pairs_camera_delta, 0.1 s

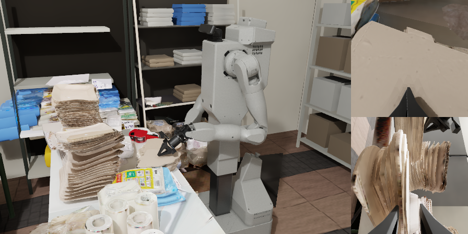R -5 151 2189, -44 31 -85, -1 -94 -34, 24. L -94 219 1811, -76 65 2, -26 -32 91, 0. Camera 944, 0 -94 -34

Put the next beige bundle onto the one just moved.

R: position x=+17 y=-12 z=+15 rotation rx=+1.2 ry=+0.2 rz=-0.1 grip=+1 | L: position x=+4 y=+10 z=+5 rotation rx=+0.0 ry=+0.2 rz=-0.1
